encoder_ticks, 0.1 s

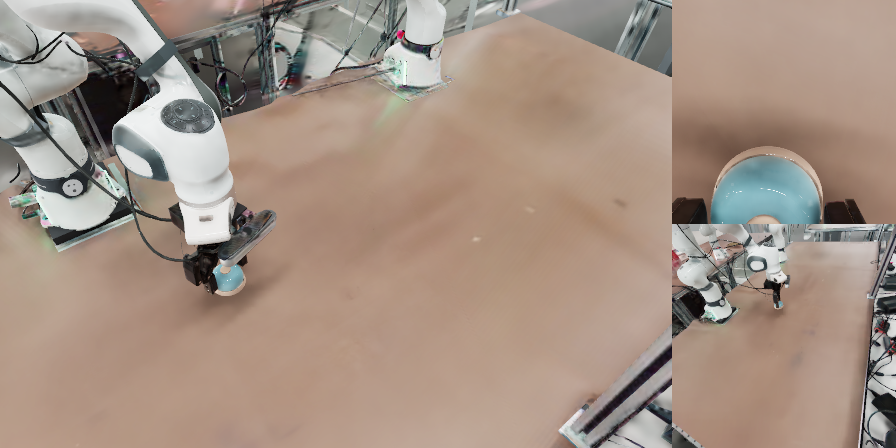R joints 11 5 12 -149 -3 152 6, 399 168 70, -1 -2 -100, 34 -94 1, 59. Camera 964 18 796, -55 40 -73, 59 81 0
2172,2100,2181,354,2011,3778,2121,59

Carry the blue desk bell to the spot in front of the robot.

2135,2043,2150,291,2050,3794,2075,19
